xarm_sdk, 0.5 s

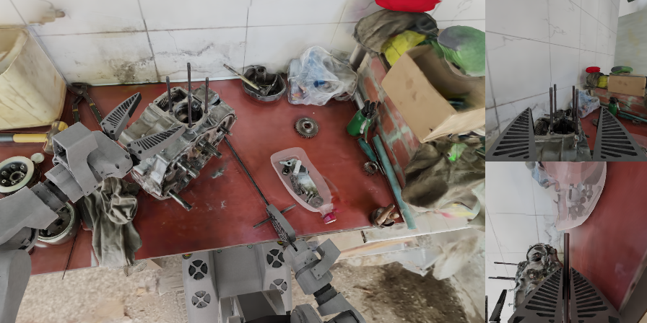R 341 -64 36, 93 35 -9, -8 -3 -100, 10. L 502 201 318, 69 -71 -9, -72 -70 1, 119. Camera 109 116 830, 45 -13 -88, -15 -99 8
right.set_servo_cartesian([341.3, -64.4, 36.3, -95.2, 0.0, -69.3])
right.set_gripper_position(68)
left.set_servo_cartesian([502.1, 201.1, 317.9, 174.1, -84.8, -40.0])
left.set_gripper_position(841)

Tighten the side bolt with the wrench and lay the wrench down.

right.set_servo_cartesian([344.5, -63.4, 40.3, -102.6, 0.1, -69.3])
right.set_gripper_position(471)
left.set_servo_cartesian([502.2, 201.2, 317.8, 174.2, -84.7, -40.0])
left.set_gripper_position(847)
